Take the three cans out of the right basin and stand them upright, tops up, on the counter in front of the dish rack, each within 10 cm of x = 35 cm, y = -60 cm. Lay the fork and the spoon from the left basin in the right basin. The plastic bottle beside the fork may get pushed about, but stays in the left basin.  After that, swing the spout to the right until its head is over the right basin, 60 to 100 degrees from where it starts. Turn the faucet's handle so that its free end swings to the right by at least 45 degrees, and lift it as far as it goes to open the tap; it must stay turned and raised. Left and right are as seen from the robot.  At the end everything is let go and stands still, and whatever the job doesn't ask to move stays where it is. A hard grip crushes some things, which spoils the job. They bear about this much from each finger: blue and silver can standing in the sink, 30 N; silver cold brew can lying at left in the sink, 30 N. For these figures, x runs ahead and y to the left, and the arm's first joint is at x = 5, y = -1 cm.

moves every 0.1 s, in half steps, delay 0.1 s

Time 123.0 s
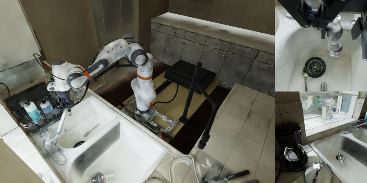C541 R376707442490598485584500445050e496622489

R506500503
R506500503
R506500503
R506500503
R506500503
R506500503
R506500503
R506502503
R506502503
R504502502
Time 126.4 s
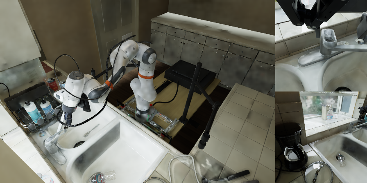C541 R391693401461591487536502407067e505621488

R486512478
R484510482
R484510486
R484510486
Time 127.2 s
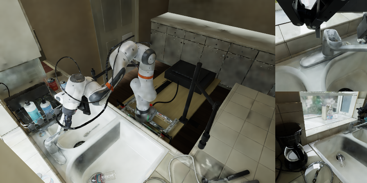C541 R391695398460591486535501406067e504621487

R492494499
R494492501
R498494502
hold
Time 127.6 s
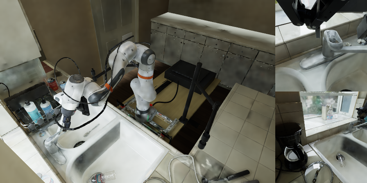C541 R389695398459590486534501406067e503622486

hold
hold
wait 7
R490528499500500498494
R476554495500498498494
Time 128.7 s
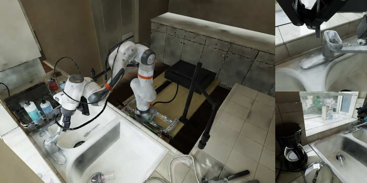C541 R389695398459590486534501406067e503622485

R474560495
R469564490498498502495
R465562488496498503495
R471552488496498503491
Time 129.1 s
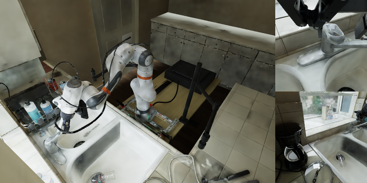C541 R387702398462592488534502406060e500622483

R475542491496498503495
R483526494496498503460
R489512495495498505460
R492502497495498505460
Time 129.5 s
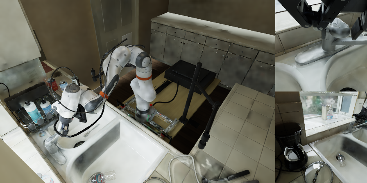C541 R384709396462592488535502406049e496623480

R494498497495498505462
R494498497495500505464
R494498497495500505464
R494498497495500505464
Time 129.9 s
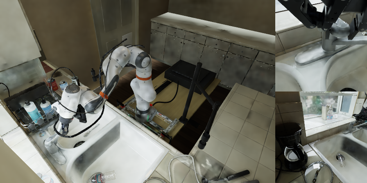C541 R384710396462592488535502406037e495623480

R494498497495500505490
R494496497495500505490
R494498497495500505490
R494498497495500505490
R494498501495494505490
R491498507495488505490
R486498514495476505490
R483498522496466503490
R479498528496456503490
R476498531496452503490
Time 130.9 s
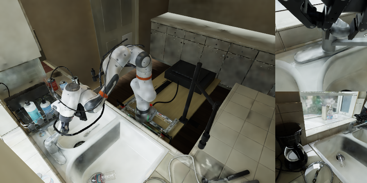C541 R383710398463591484543502410037e496623481

R472498531494448503490
R470498531494446503490
R468498530494446503490
R467498526494446501490
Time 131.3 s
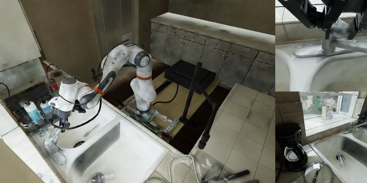C541 R379710403468592475565502424037e495623483

R465498524494446501490
R463496522494446499490
R462496518496446498490
R462494516496446498490
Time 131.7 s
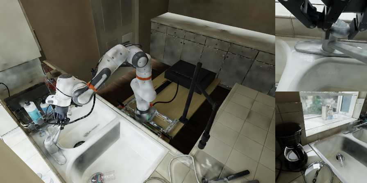C541 R374710407475591467582502443037e493623483

R462494512498450498490
R465494510496452498490
R469492504500458496490
R472488501505464495490
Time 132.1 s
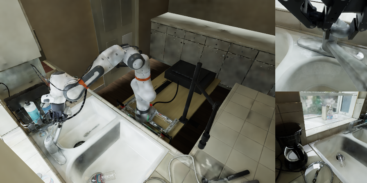C541 R369710410483591462593502464037e488625481

R481480492515474492490
R486472484521484490490
R491464477531490490490
R493460473536496488490
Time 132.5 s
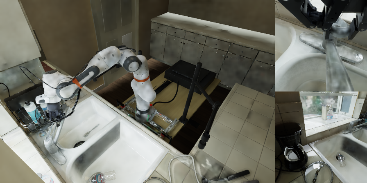C541 R366709410490594468597502475037e482627477

R494458467540498487490
R492460465542498487490
R492462465540498487490
R492466465538498488490
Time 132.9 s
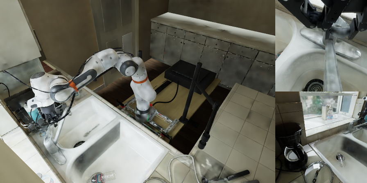C541 R366705407495599486597501476037e476631471

R495474473525500491490
R493474471513500495490
R493474471
R494476469
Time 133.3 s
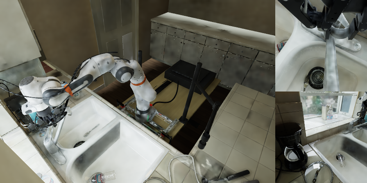C541 R366704407501600501597499477037e470637465

R494476469
R494476469495500505490
R494476469495500505490
R494476469495500505490
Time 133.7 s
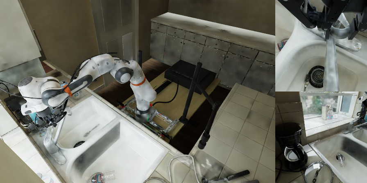C541 R366704407502600502597498477037e469638465

R495482477495500505529
R497490488495500505529
R497486488495500505529
R501488490496500503522
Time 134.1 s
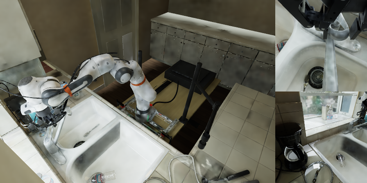C541 R365703406501600501597499477048e469638464

R504470497498500502513
R506450501
R512426516
R519412530
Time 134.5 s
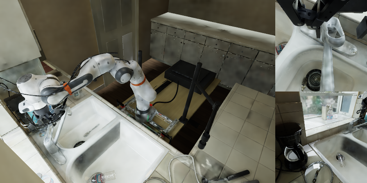C541 R364700405499600500597501478066e469638464

R524406553
R528406572
R525436559
R519466543
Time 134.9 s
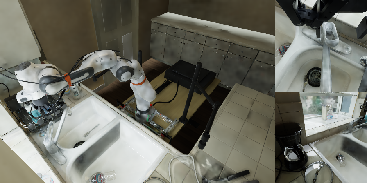C541 R365684411498600500597502476066e471636467

R515492522
R513508510501496494500
R513514508501496494500
R511512505500496496500
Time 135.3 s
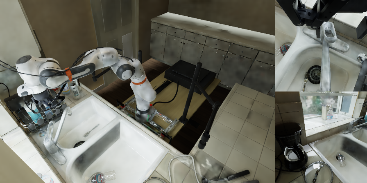C541 R366680414498600499597502475066e472634468

R509512505
R508510503
R506506503
R504500502
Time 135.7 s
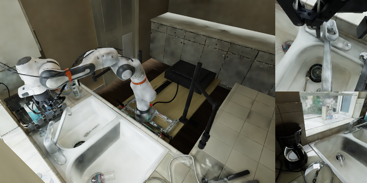C541 R367682415500600500597501477066e472634469

R504498500
R504496500
R504496498
R502496498
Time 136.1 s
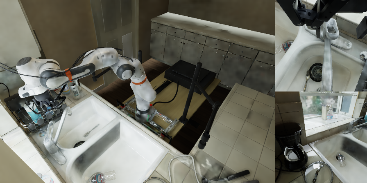C541 R367682415500600500597500477066e472634469

R500498496
R499500494
R497502494
R497502494
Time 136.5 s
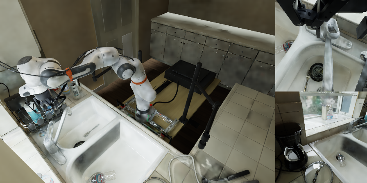C541 R368681416500600500597500477066e473634469

R497502494
R498500496
hold
hold
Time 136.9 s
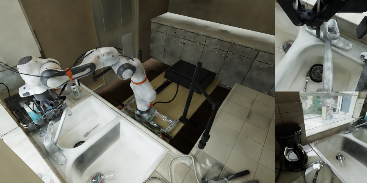C541 R368681415500600500597500477066e473634469

hold
hold
hold
hold
